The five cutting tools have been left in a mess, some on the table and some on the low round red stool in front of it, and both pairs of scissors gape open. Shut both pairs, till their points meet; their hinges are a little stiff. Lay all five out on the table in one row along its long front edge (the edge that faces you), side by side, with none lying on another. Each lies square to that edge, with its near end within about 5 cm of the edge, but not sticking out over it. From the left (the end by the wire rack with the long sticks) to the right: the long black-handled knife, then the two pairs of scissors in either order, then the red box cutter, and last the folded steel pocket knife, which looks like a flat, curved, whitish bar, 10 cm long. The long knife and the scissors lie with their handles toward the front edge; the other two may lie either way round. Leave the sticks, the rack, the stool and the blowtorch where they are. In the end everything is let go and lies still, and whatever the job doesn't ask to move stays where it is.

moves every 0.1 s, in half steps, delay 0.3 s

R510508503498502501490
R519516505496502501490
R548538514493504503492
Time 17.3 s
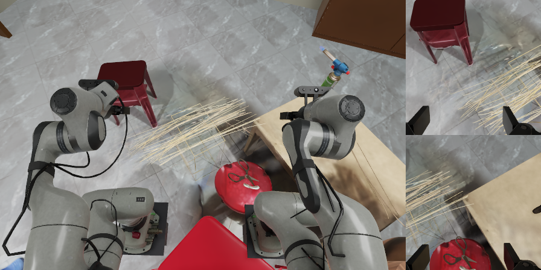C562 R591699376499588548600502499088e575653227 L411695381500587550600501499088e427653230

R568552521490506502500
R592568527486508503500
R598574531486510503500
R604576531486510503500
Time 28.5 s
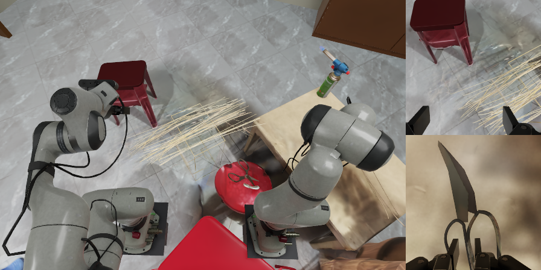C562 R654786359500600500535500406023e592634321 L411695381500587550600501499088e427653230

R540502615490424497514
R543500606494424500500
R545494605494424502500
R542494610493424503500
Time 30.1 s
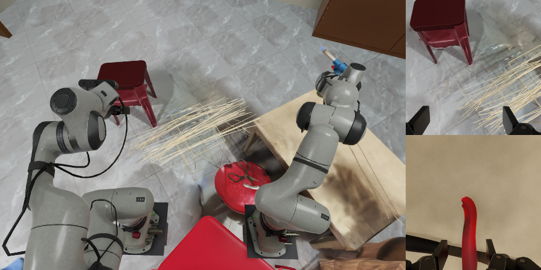C562 R683785434507599491577501564050e609672355 L411695381500587550600501499088e427653230

hold
hold
hold
hold
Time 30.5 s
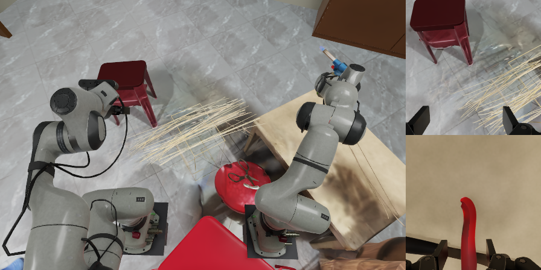C562 R683786434507599491577500564050e609672355 L411695381500587550600501499088e427653230

hold
R504512499
R507522497
R507530497
R506530500
R503522503
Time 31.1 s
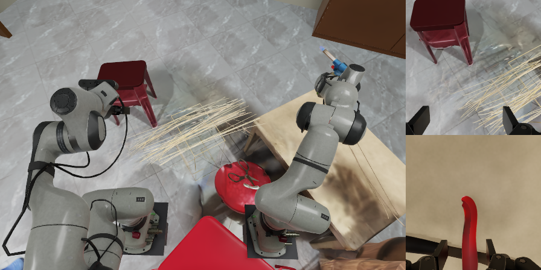C562 R683787434508599490577500564050e609672355 L411695381500587550600501499088e427653230

R503518503
R505512502
R503510501
R503506503501500502460
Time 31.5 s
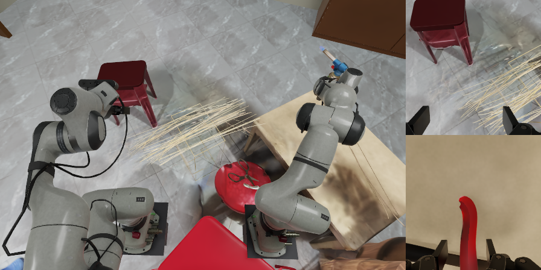C562 R684792433508599490577500564050e610674355 L411695381500587550600501499088e427653230

R501504504500500500460
R503502503500500500460
R501502502500500500463
R501494502500500500474
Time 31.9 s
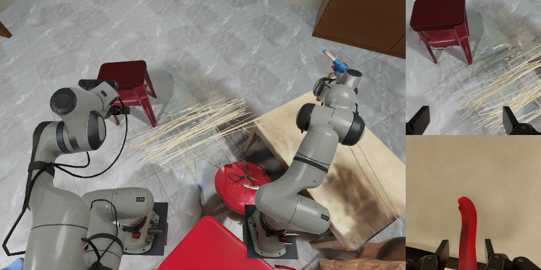C562 R684793433508599490577500564042e610675356 L411695381500587550600501499088e427653230

R501488502500500500476
R497466503500500500476
R497450503500500500476
R495442504
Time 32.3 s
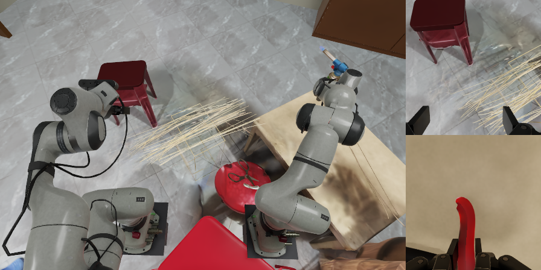C562 R685793433508599490577500564023e610675356 L411695381500587550600501499088e427653230

R494448502
R496466501
R498478501
R501492497
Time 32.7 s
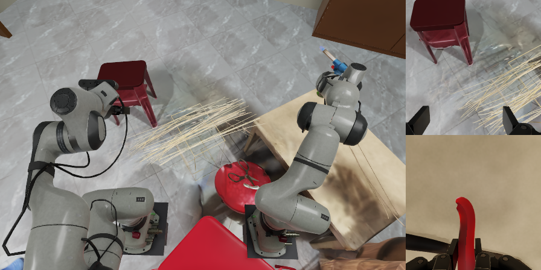C562 R684783434507599491577500564023e609671354 L411695381500587550600501499088e427653230

hold
hold
hold
hold
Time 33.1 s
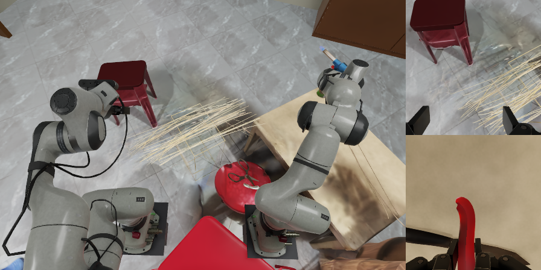C562 R684779435508599491577500564023e609669353 L411695381500587550600501499088e427653230

R497500486500508500490
R494500472500514500490
R485500439504530499490
R480500414507544497490
R474500382507554497490
R470500372510560498490
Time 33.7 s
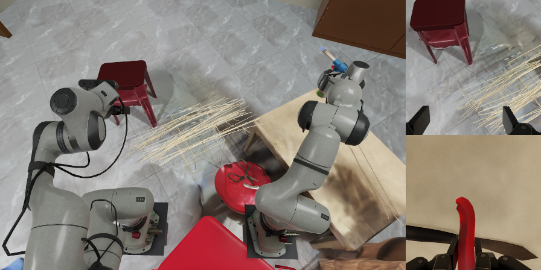C562 R683779430507599490582500557023e608665351 L411695381500587550600501499088e427653230

R470502370510562498490
R470502370507562497490
R470502370506564498490
R471500374507564497490
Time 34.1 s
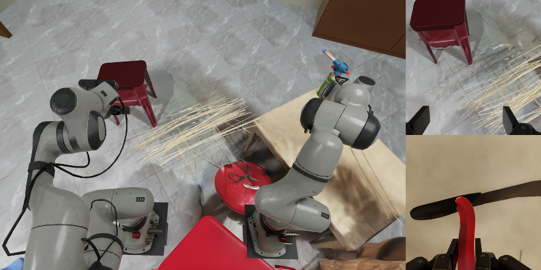C562 R678779406504600493598497518023e602650341 L411695381500587550600501499088e427653230

R472500371508562499490
R472500371506562500490
R471498374504564500490
R473498373504564499490
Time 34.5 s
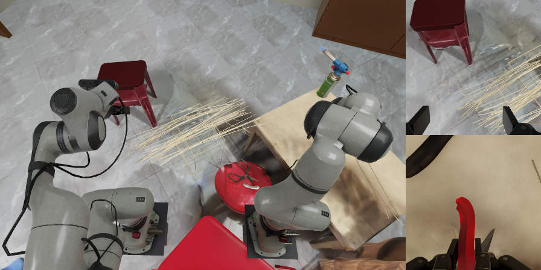C562 R672780382503600495597496476023e598640329 L411695381500587550600501499088e427653230

R473502373504562500490
R474506375506560500490
R486532418504538499490
R493556460501518497490
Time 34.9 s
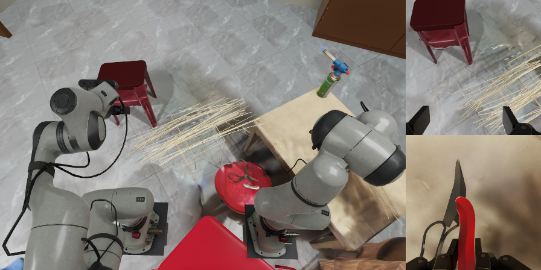C562 R665780351500600498570498429023e596631312 L411695381500587550600501499088e427653230

R503562497497506499490
R506550504
R508524505
R508516499
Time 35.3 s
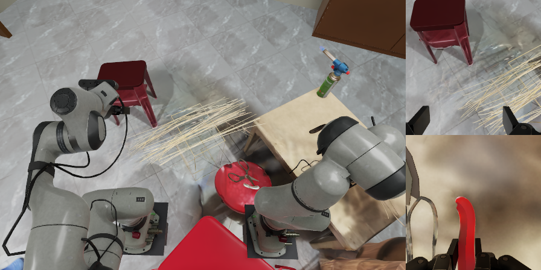C562 R661787336500600500551500414023e597630307 L411695381500587550600501499088e427653230

R504514500
R504512505
R505504502
R506502500
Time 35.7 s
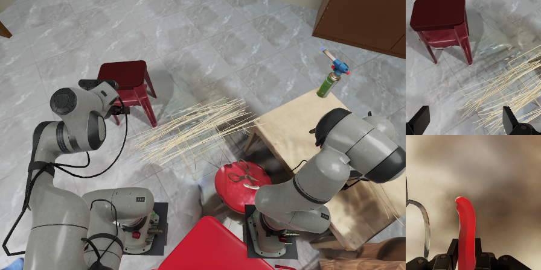C562 R661793336499600499551500414023e600634316 L411695381500587550600501499088e427653230

R504502500
R504502500
R504502500
R504502500
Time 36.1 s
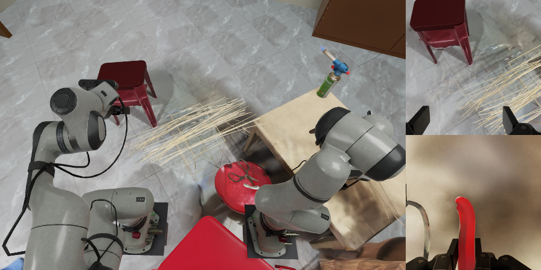C562 R661794336500600499551500414023e600634317 L411695381500587550600501499088e427653230

hold
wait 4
R500498500500500500518
R500498500500500500518
R500486500500500500518
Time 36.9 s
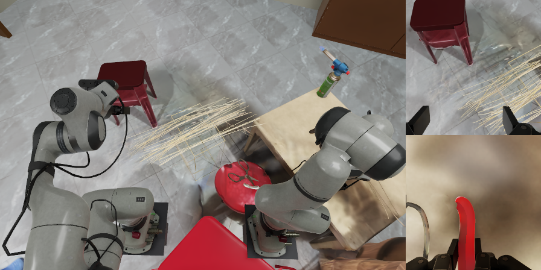C562 R662794336500600499551500414023e600634318 L411695381500587550600501499088e427653230

R500474500500500500510
R496442501
R494422500
R497426544501504502508
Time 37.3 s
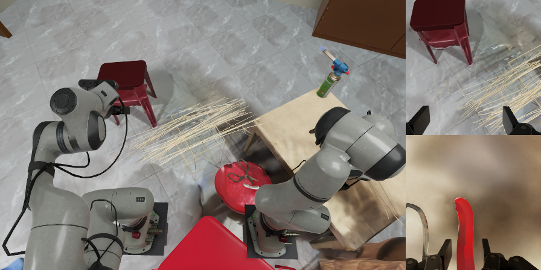C562 R663793336500600499551499414041e599634316 L411695381500587550600501499088e427653230

R508446587501504502508
R517480624498504501507
R518500630496506501500
R519504623
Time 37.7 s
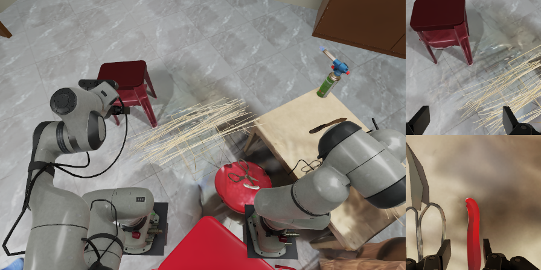C562 R663780339500600501550501413043e595628301 L411695381500587550600501499088e427653230

R520496625501504502500
R519492628501506502500
R520498625498506501500
R523500626498506501500
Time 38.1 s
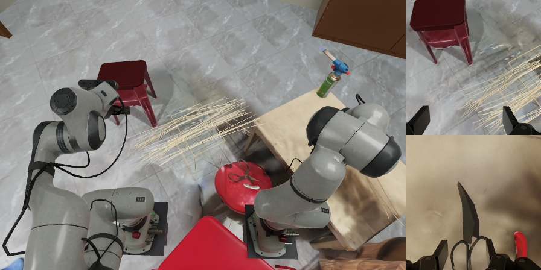C562 R667778368500600500548500412049e594634320 L411695381500587550600501499088e427653230

R521498627
R521498623501504502500
R521500623501506502500
R518524596
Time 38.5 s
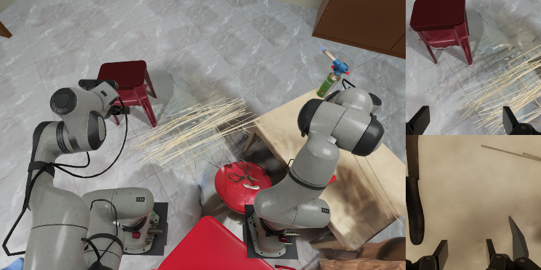C562 R671778395501600500545500410049e595643335 L411695381500587550600501499088e427653230

R513544568498504501500
R509546529
R505530513
R501506502
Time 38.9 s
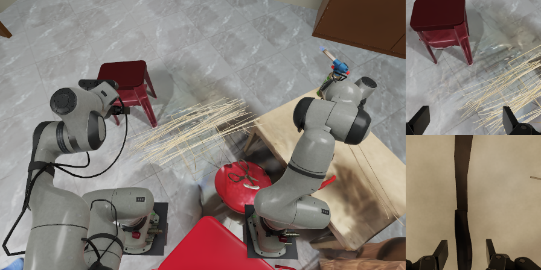C562 R674781417500600500542500409049e599654347 L411695381500587550600501499088e427653230

hold
hold
hold
hold
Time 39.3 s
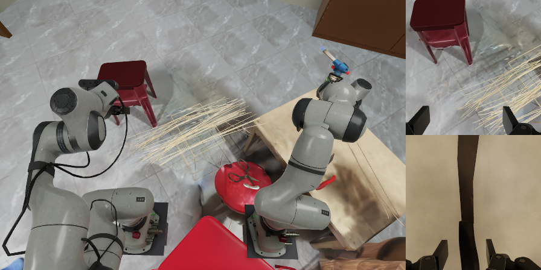C562 R675787420500600500541500409049e601660351 L411695381500587550600501499088e427653230

hold
hold
hold
hold
hold
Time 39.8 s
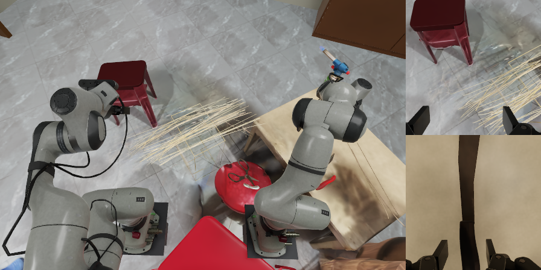C562 R675787420500600500541500409049e601660351 L411695381500587550600501499088e427653230

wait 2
R501512502
R503522503500496500500
R504532505
R505532507
R504524505
R502518506
R502512506
R501510504
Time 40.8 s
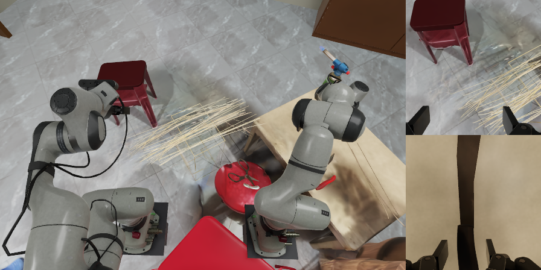C562 R675792420500600499543499410049e602662352 L411695381500587550600501499088e427653230

R503508503500500500460
R503506503500500500460
R503504503502500499460
R503502503502500499463
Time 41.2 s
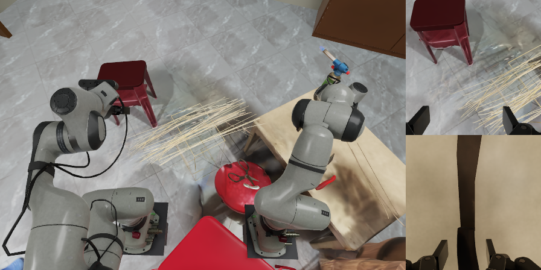C562 R675794420500600499543499410048e602664353 L411695381500587550600501499088e427653230

R501496502501500502474
R501488502501500502474
R501466502500500500474
R501448502
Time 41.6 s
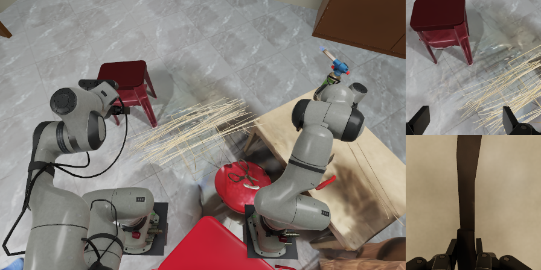C562 R675794420500600500543500410025e602664353 L411695381500587550600501499088e427653230

R497440497
R497446497
R500464496
R501478497
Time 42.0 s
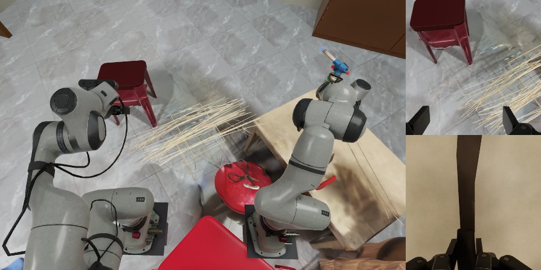C562 R675787421500600500543500410025e601661351 L411695381500587550600501499088e427653230

R499492498
R499496498
hold
hold
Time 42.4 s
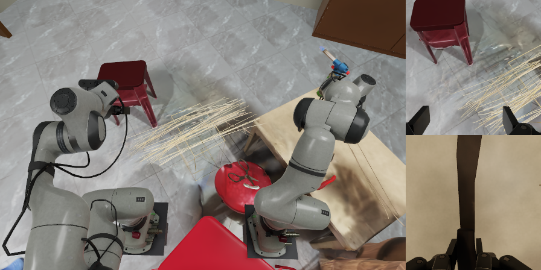C562 R675780420500600500543500410025e600657349 L411695381500587550600501499088e427653230

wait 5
R487500499
R475500497
R443500490500496500490
R421500483502494499490
R393500477502492499490
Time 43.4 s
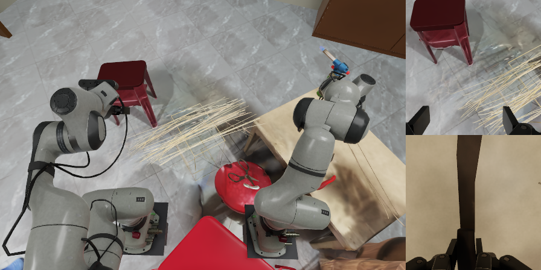C562 R674780420500600499543500410025e599656348 L411695381500587550600501499088e427653230

R381498475502492499490
R376498473500492500490
R379498474499492498490
R387508473501494497490
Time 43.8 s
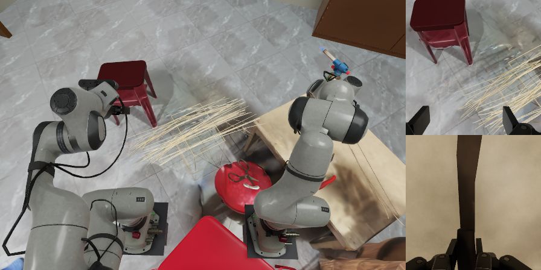C562 R656780417499600500547500412025e592648343 L411695381500587550600501499088e427653230

R390516476502494499490
R436540484
R480556497
R510556505
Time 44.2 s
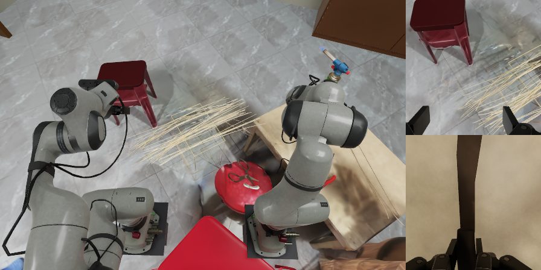C562 R630781411499600499552500415025e583641336 L411695381500587550600501499088e427653230

R505544507
R497522508
R500516504
R503514503
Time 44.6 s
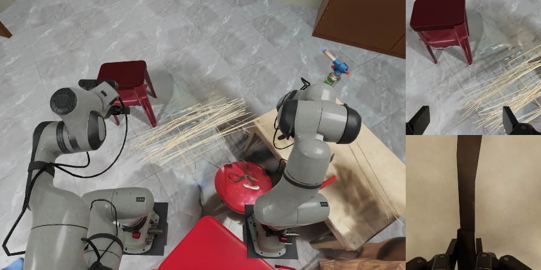C562 R625791409500600499553499415025e582643339 L411695381500587550600501499088e427653230

R504512505
R500506506
R502502506
R501502504
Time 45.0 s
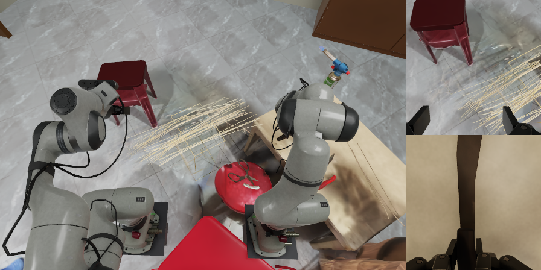C562 R624794409500600499553500415025e582644340 L411695381500587550600501499088e427653230

R501502504
R503502503
R503502503
hold
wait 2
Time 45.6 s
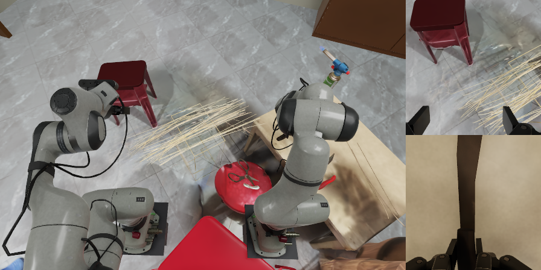C562 R625794410499600500553500415025e582645341 L411695381500587550600501499088e427653230

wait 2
R500498500500500500518
R500498500500500500518
R500486500500500500518
R500474500500500500511
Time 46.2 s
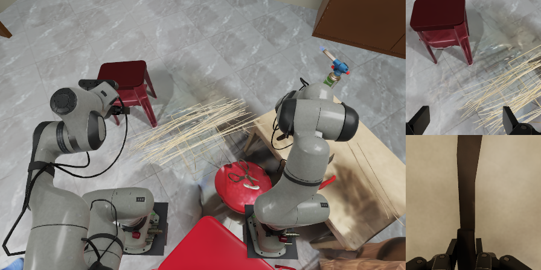C562 R625794410499600500553500415025e582645341 L411695381500587550600501499088e427653230

R499440496
R495416493497498499500
R455428461496470501500
R419456433494442502500
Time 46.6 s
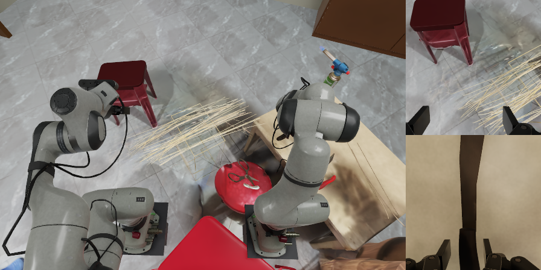C562 R625791411499600500553501415043e582643338 L411695381500587550600501499088e427653230

R395492412497428503500
R399502415500424504500
R403514415496424506500
R408520415495426504500
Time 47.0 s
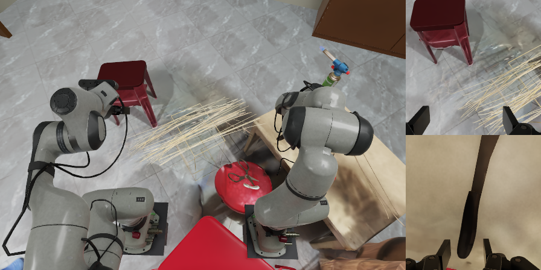C562 R614779402498600497575500434043e581634325 L411695381500587550600501499088e427653230

R410536417495426504500
R417548416496424506500
R428568418493426505500
R435580424491428505500
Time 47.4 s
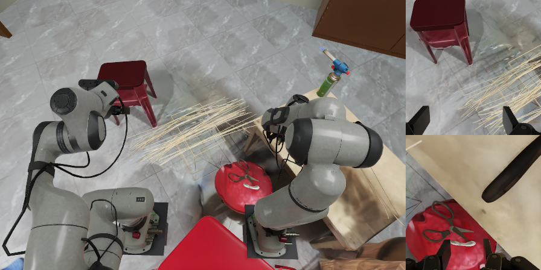C562 R594782385497600492599502486043e579630315 L411695381500587550600501499088e427653230

R443596430491428505500
R451602433494430507500
R461610442501430508500
R470616449506426510500
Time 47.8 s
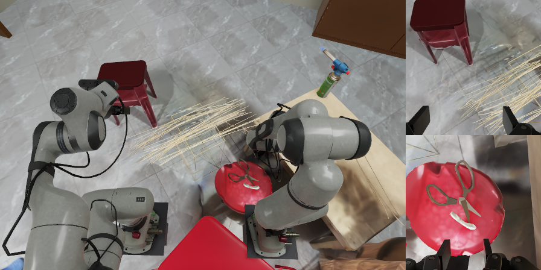C562 R580797368499599485591507541043e575633321 L411695381500587550600501499088e427653230

R486624465516428509500
R494628474523428509500
R499616485520444507500
R501604491514462503500
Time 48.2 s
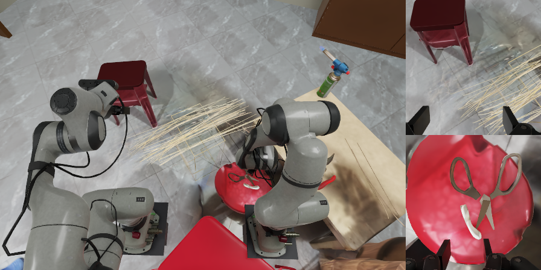C562 R572820357501599486555511583043e570648343 L411695381500587550600501499088e427653230

R502566506507480502500
R497542503504492499500
R499512503
hold
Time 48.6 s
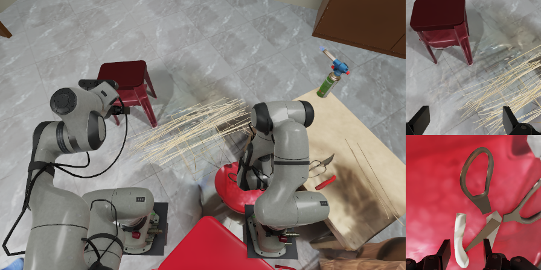C562 R572842354500600499522501598043e570675363 L411695381500587550600501499088e427653230

hold
hold
hold
hold
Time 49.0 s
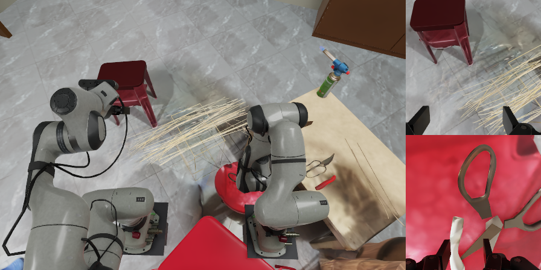C562 R572846354501600500520500598043e567681365 L411695381500587550600501499088e427653230

R491504488
R485512478
R482528475
R488542481
R494542496
R499536503
R500524504
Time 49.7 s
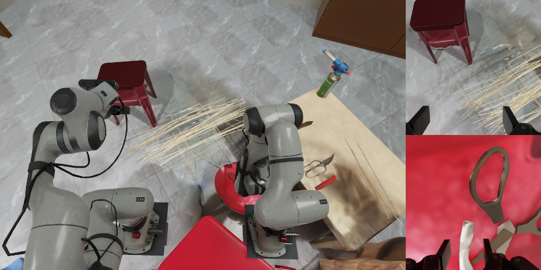C562 R569849350501600499520500598043e565685366 L411695381500587550600501499088e427653230

R500520500
R500516500
R500512500
R500510500
